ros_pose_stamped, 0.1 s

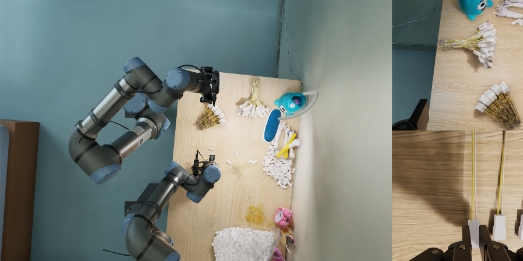R 380 -24 31, 0 1 -100, 8 100 1, 10. L 377 357 433, 49 -2 -87, -1 -100 1, 87. Camera 295 218 1995, 0 -3 -100, 100 1 0
right_pose: {position: {x: 0.3796, y: -0.0237, z: 0.0305}, orientation: {x: 0.040, y: 0.999, z: 0.003, w: 0.002}}
right_gripper: {position: 0.0105}
left_pose: {position: {x: 0.3770, y: 0.3566, z: 0.4330}, orientation: {x: 0.967, y: -0.003, z: 0.254, w: 0.008}}
left_gripper: {position: 0.0874}

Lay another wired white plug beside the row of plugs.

right_pose: {position: {x: 0.3787, y: -0.0250, z: 0.0193}, orientation: {x: 0.041, y: 0.999, z: 0.001, w: 0.001}}
right_gripper: {position: 0.0000}
